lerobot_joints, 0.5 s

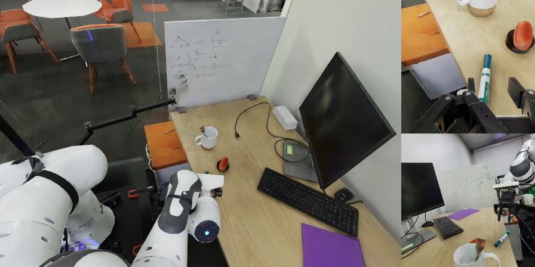R joints -84 67 51 -148 -16 177 80, 442 66 90, 29 72 -63, 93 -36 1, 48. Camera 230 -324 892, 27 62 -74, 95 -31 8
{"j1.pos": -83.8, "j2.pos": 66.6, "j3.pos": 50.6, "j4.pos": -148.3, "j5.pos": -16.4, "j6.pos": 176.6, "j7.pos": 80.2, "grip.pos": 55}

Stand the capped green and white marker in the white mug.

{"j1.pos": -86.3, "j2.pos": 67.8, "j3.pos": 48.4, "j4.pos": -151.4, "j5.pos": -16.5, "j6.pos": 182.6, "j7.pos": 79.6, "grip.pos": 54}
